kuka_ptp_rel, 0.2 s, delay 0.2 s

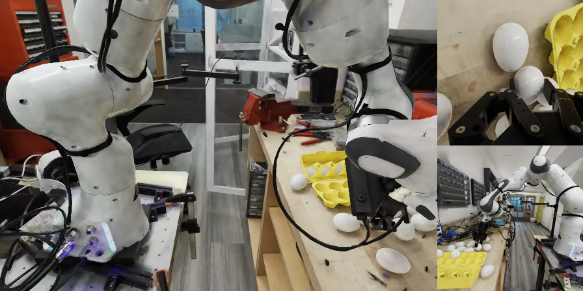R joints -31 38 29 -114 22 149 -16, 616 33 38, 9 46 -89, 18 87 46, 45. Camera 217 -472 489, 3 89 -45, 100 -2 2

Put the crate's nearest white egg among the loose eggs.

PTP_REL {A1 0.00, A2 -0.06, A3 0.08, A4 -0.14, A5 0.02, A6 0.24, A7 0.12}
GRIP(59.8)
